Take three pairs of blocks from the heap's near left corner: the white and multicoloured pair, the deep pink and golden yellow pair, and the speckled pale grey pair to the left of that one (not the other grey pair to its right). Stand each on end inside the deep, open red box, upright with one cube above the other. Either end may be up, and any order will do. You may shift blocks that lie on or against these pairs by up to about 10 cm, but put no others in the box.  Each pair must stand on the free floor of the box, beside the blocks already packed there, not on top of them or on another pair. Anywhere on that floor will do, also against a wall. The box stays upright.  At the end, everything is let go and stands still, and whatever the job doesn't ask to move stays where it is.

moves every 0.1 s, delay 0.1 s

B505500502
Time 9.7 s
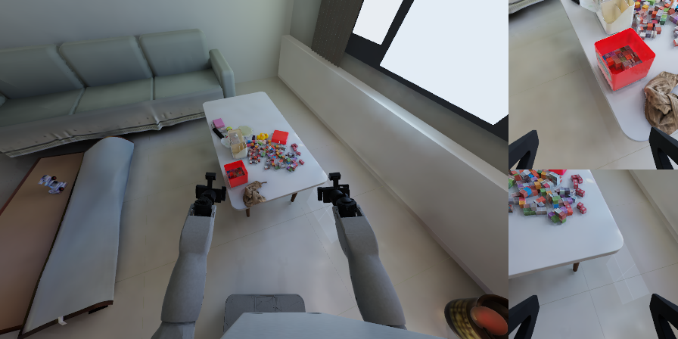C553 R591680361511559580598482500089e581651209 L449680362495560580599512497089e453651210 E500553

R496504498 L501502498 B510501501
R496504498 L501502498 B515501500
R497504498 L501502499 B518501500
R499502498 B520501500
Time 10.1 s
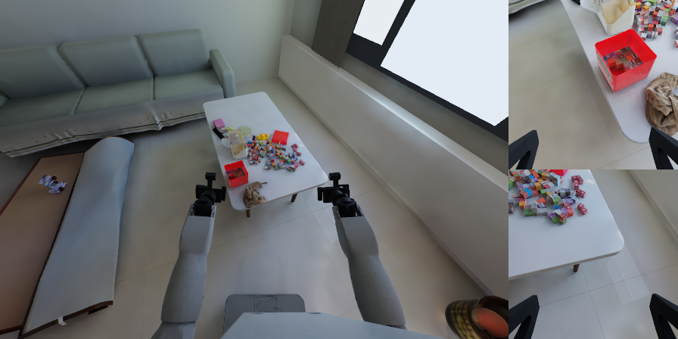C553 R590681362512559580598482499089e577652211 L448682366496560580599512495089e449653214 E500553

R499502499 B520501500
B520502500
B520502500
B520502500
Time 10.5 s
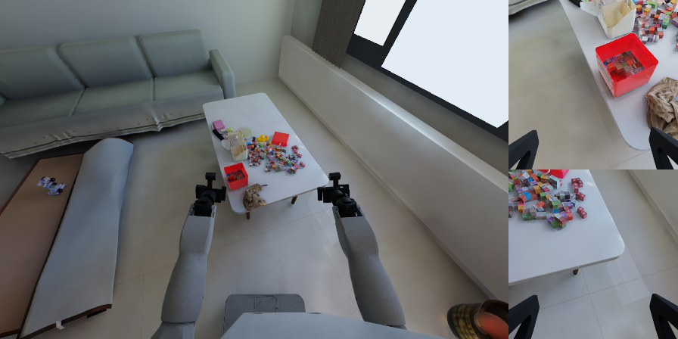C552 R591682361512559580598482499089e578653210 L448682365496560580599512495089e450653212 E500553

B520502500
B520502500
B520502500
B520502500
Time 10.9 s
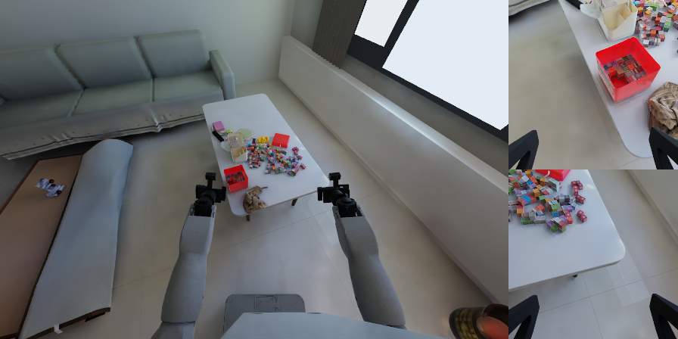C553 R593683362510559580598482501089e584654210 L450684362494560580599512497089e456654210 E500553

B520502500
B520502500
B520502500
B520502500
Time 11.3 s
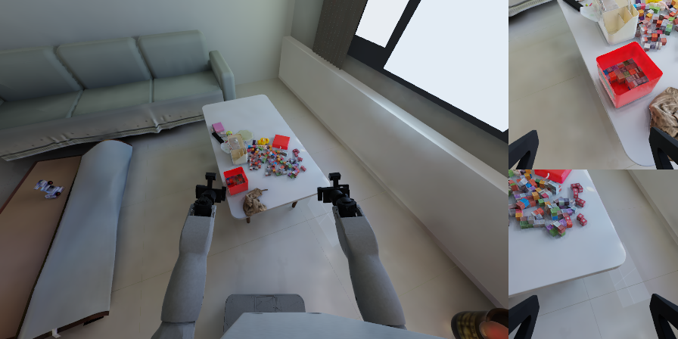C552 R590680363510559580598482500089e580651211 L448680364495560580599512497089e452651212 E500553

B520502500
B520502500
B520503500
B519503500
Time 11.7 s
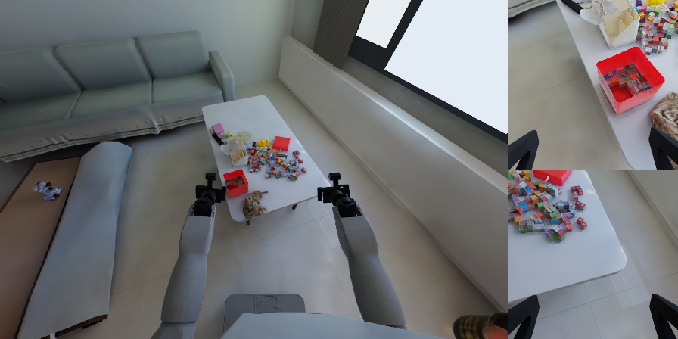C553 R593684359512559580598482499089e580655208 L450685363496560580599512495089e452656211 E500553

B519503500
B520502500
B520502500
B520502500
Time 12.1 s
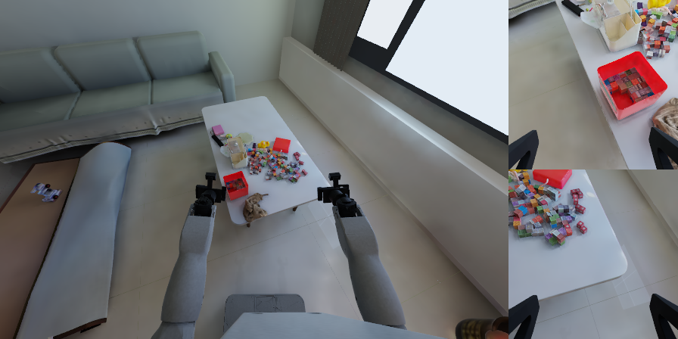C553 R590683360511559580598482500089e580654209 L448684362495560580599512497089e452654210 E500553

B520502500
B520502500
B520502500
B520502500
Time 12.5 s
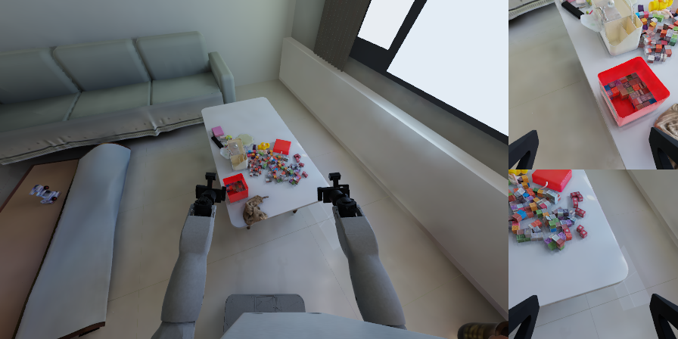C553 R589685363510559580598482500089e579656211 L446686364495560580599512497089e451656211 E500553

B520502500
B520502500
B520502500
B520502500
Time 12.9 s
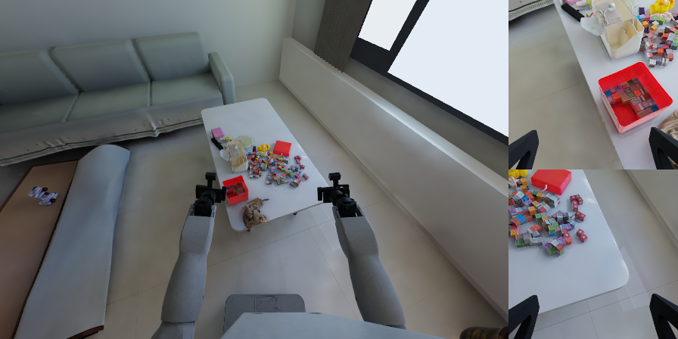C553 R591683358510559580598482501089e581654206 L448684358494560580599512498089e454655206 E500553

B520503500
B520503500
B520503500
B520502500
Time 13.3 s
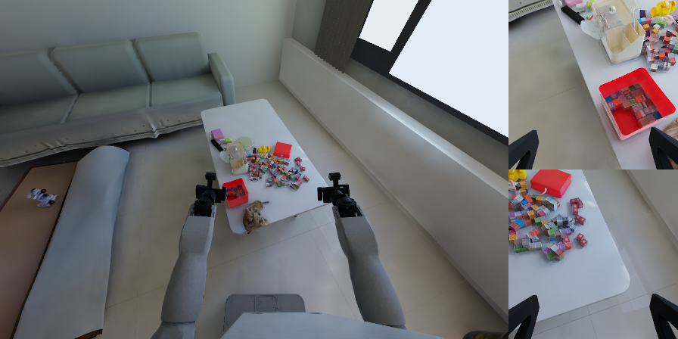C553 R590683359510559580598482501089e580654207 L447684359494560580599512497089e452654207 E500553

B520502500
B520502500
B520502500
B520502500
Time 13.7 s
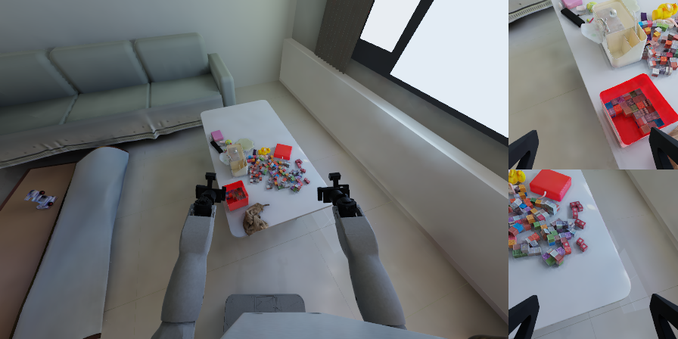C552 R590681363511559580598482500089e579652211 L447682365495560580599512496089e451653213 E500553

B520502500
B520502500
B519502500
B519502500
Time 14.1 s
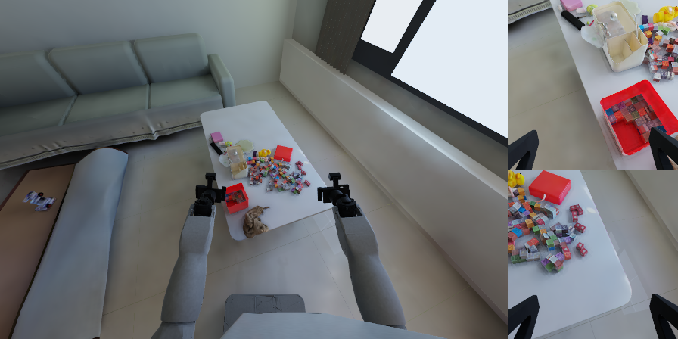C553 R592683364510559580598482500089e582654212 L449684365495560580599512497089e454654213 E500553

B519502500
B520503500
B520503500
B520503500
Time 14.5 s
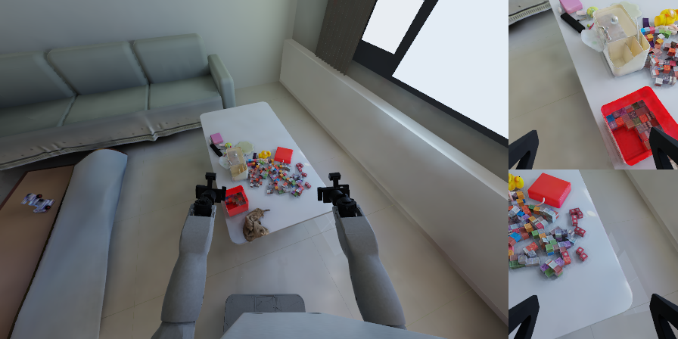C553 R590683361511559580598482500089e579654209 L447684362495560580599512497089e452654210 E500553

B520502500
B520502500
B520502500
B520502500
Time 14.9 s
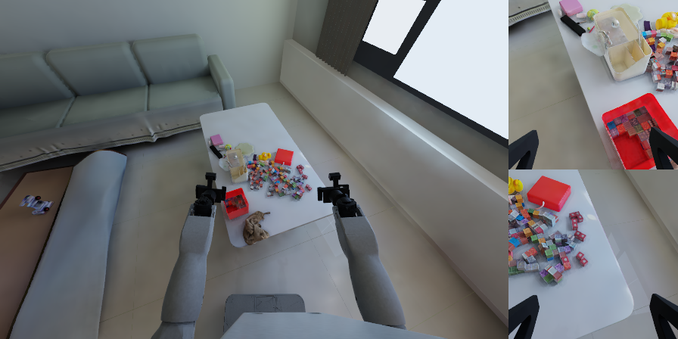C553 R589684360511559580598482500089e578655208 L446685362495560580599512496089e450655210 E500553

B520502500
B520502500
B520502500
B520502500
